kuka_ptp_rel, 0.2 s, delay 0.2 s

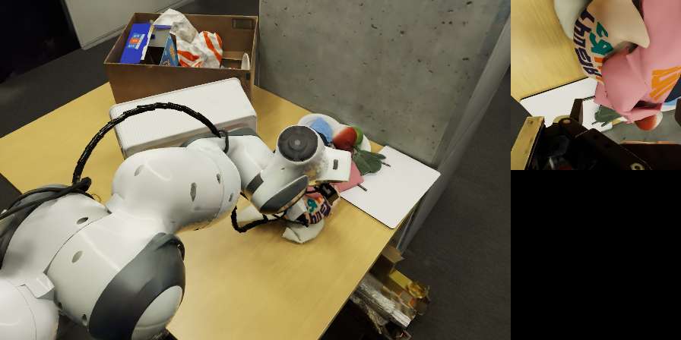R joints 6 43 1 -88 19 163 3, 832 95 197, 52 17 -83, 15 94 29, 88. Camera 223 -261 950, 51 47 -72, 68 -73 0

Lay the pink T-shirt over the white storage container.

; hold
